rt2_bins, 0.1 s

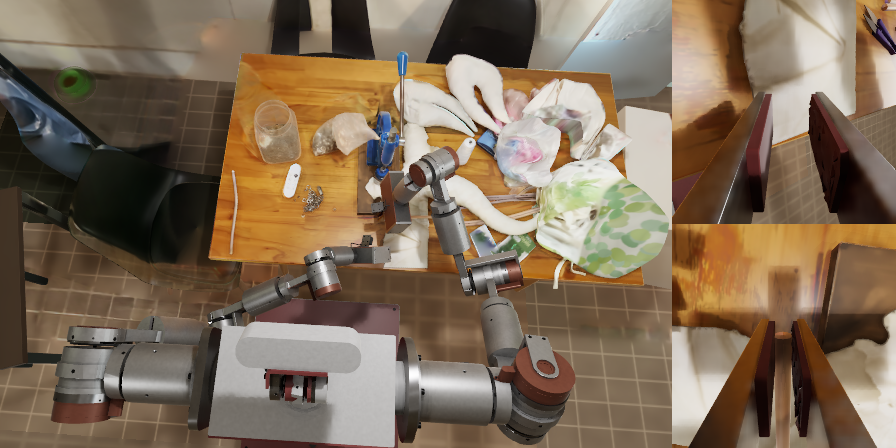R 464 -158 91, -3 21 -98, 99 15 0, 7. L 359 -162 61, 27 -60 -76, -10 -80 59, 17. Camera 28 -49 1312, 31 2 -95, 6 -100 0

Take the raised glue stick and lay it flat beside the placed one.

0 128 128 128 128 128 128 255 125 142 139 134 132 130 205
